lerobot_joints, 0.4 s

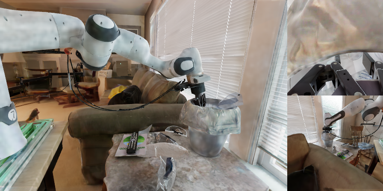R joints -150 -81 134 -42 35 123 58, 835 127 208, 23 -18 -96, 78 62 7, 44. Camera 326 -478 483, 26 93 -25, 96 -27 2
{"j1.pos": -150.3, "j2.pos": -81.2, "j3.pos": 134.3, "j4.pos": -41.8, "j5.pos": 35.4, "j6.pos": 123.4, "j7.pos": 58.0, "grip.pos": 50}

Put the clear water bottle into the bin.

{"j1.pos": -149.9, "j2.pos": -80.7, "j3.pos": 134.3, "j4.pos": -42.9, "j5.pos": 35.5, "j6.pos": 123.8, "j7.pos": 57.6, "grip.pos": 51}
